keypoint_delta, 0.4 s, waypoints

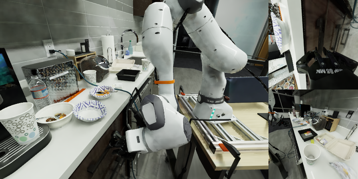R -98 468 377, -74 61 29, 57 80 -21, 31. Camera 377, 0 43 90, 100 0 0

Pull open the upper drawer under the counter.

R469524513504508496500500497
